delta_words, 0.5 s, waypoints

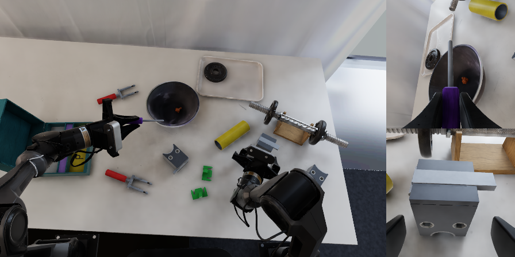R 271 828 295, 45 48 75, 87 -4 -49, 81. L -139 677 332, 76 42 50, 3 74 -67, 16. Camera 867, 4 91 42, 100 -5 0

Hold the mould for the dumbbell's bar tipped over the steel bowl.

R right 5 down 8 away 21 tipaway 1 tipleft 1 open 1 L right 0 tipaway 0 close 16
